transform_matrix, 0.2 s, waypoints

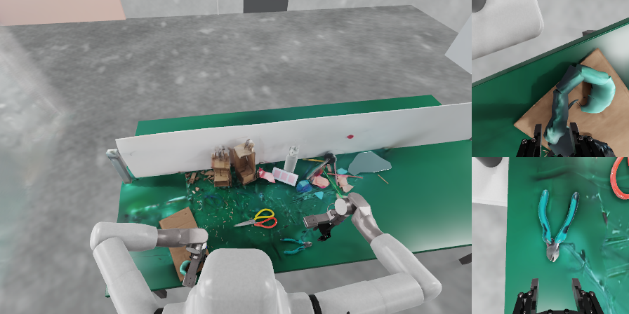R 351 -405 129, -3 24 -97, 99 11 0, 45. L 299 160 51, 4 12 -99, 28 95 13, 37. Camera -89 5 1236, 65 -4 -76, -8 -100 -1
right matrix: -0.105 0.994 -0.028 0.351 0.964 0.109 0.241 -0.405 0.243 -0.001 -0.970 0.129; gripper: 0.045
left matrix: -0.960 0.279 0.038 0.299 0.282 0.952 0.120 0.160 -0.003 0.126 -0.992 0.051; gripper: 0.037

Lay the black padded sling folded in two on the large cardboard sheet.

right matrix: -0.105 0.994 -0.027 0.351 0.965 0.108 0.241 -0.405 0.242 -0.001 -0.970 0.129; gripper: 0.046
left matrix: -0.960 0.279 0.035 0.301 0.281 0.951 0.125 0.163 0.002 0.130 -0.992 0.038; gripper: 0.038
